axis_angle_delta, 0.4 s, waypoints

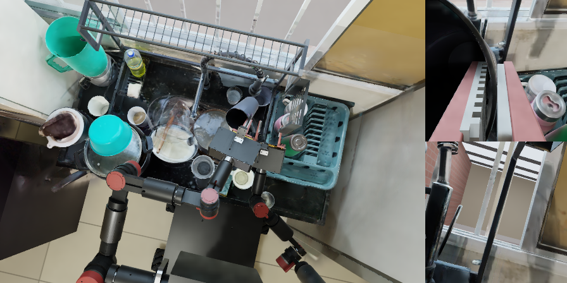R 596 -71 302, 92 6 38, -5 -96 27, 70. L 566 18 415, 85 -23 -47, -20 -97 12, 4. Camera 365 88 1422, 12 3 -99, 22 -97 0

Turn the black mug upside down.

right position: 0.1 8.3 2.3; rotation: -0.71 -0.49 0.50 14.8
left position: 0.0 0.0 0.0; gripper: 0.0
